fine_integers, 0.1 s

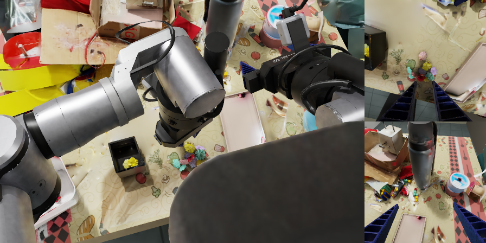R 435 -221 179, 80 12 -59, 15 -99 0, 103. L 340 -31 80, 0 0 -100, 37 -93 1, 31. Camera 101 46 836, 34 -10 -93, -27 -96 0
43508,-22057,17862,-27372,-2085,-13905,10340,33981,-3078,8046,30792,5947,50,3073

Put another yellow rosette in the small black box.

43508,-22057,17862,-27372,-2085,-13905,10340,34124,-3670,6029,30821,6063,43,3168
